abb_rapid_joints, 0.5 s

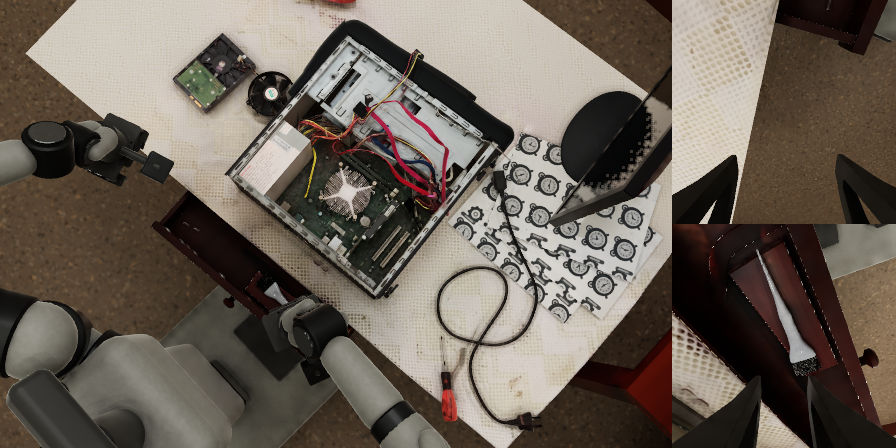R joints -66 43 -94 -130 -99 -56 -26, 203 -21 52, 2 18 -98, -94 34 4, 29. L joints -80 112 -101 -129 3 25 -52, 182 386 116, 0 -1 -100, -93 -36 1, 59. Camera 263 -69 1128, 11 11 -99, 72 -69 0
T_ROB_R: MoveAbsJ [-66.1,43.0,-93.8,-129.7,-99.2,-56.1,-26.3], vmax, fine, tool0;
T_ROB_R: g_MoveTo 28.5;
T_ROB_L: MoveAbsJ [-79.8,111.6,-101.5,-128.6,2.7,24.9,-51.6], vmax, fine, tool0;
T_ROB_L: g_MoveTo 59.3;

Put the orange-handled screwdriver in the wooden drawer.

T_ROB_R: MoveAbsJ [-68.4,59.1,-93.7,-130.9,-68.7,-39.9,-46.7], vmax, fine, tool0;
T_ROB_R: g_MoveTo 34.9;
T_ROB_L: g_MoveTo 60.1;
